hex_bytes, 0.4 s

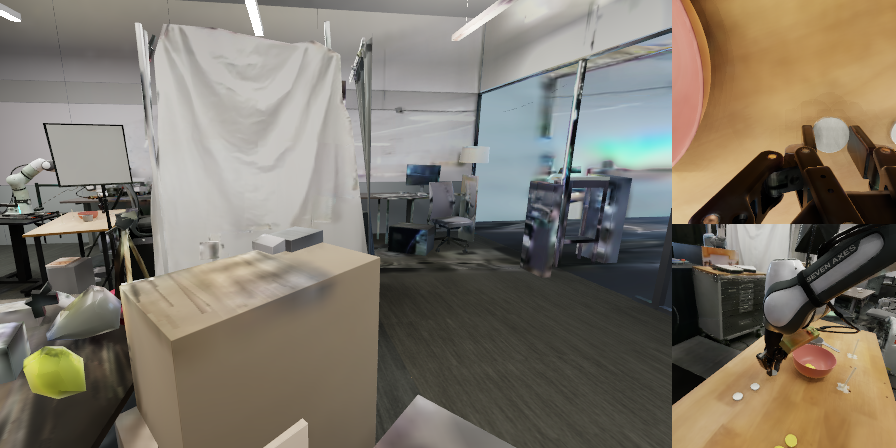R -2443 576 3384, 1 100 -4, -7 4 100, 27. Camera 615, 0 20 98, 100 0 0

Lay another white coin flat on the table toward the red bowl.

80680E8447FF7F9809FFD
